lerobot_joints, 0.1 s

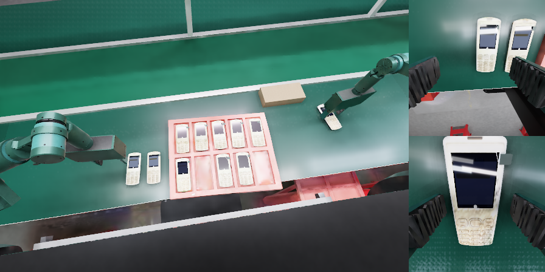R joints -89 23 70 -72 72 66 -3, 424 -648 26, 0 0 -100, 15 -99 0, 72. L joints 53 68 -31 -115 -46 110 -82, 304 281 139, 1 0 -100, -7 -100 0, 80. Torso joints 15. Base. Head -8 66. Camera 60 -13 800, 40 -6 -91, -15 -99 0
{"right_j1.pos": -89.0, "right_j2.pos": 23.4, "right_j3.pos": 70.1, "right_j4.pos": -72.3, "right_j5.pos": 72.5, "right_j6.pos": 66.2, "right_j7.pos": -3.3, "right_grip.pos": 90, "left_j1.pos": 52.7, "left_j2.pos": 67.6, "left_j3.pos": -31.1, "left_j4.pos": -115.0, "left_j5.pos": -46.1, "left_j6.pos": 110.0, "left_j7.pos": -81.5, "left_grip.pos": 100, "t1.pos": 15.1, "forward.pos": 0.0, "left.pos": 0.0, "turn_left.pos": 0.0, "pan.pos": -7.9, "tilt.pos": 66.0}

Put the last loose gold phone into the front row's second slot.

{"right_j1.pos": -88.8, "right_j2.pos": 23.7, "right_j3.pos": 70.0, "right_j4.pos": -72.2, "right_j5.pos": 72.2, "right_j6.pos": 66.2, "right_j7.pos": -3.3, "right_grip.pos": 59, "left_j1.pos": 52.7, "left_j2.pos": 67.6, "left_j3.pos": -31.1, "left_j4.pos": -115.0, "left_j5.pos": -46.1, "left_j6.pos": 110.0, "left_j7.pos": -81.5, "left_grip.pos": 100, "t1.pos": 15.1, "forward.pos": 0.0, "left.pos": 0.0, "turn_left.pos": 0.0, "pan.pos": -7.9, "tilt.pos": 65.8}
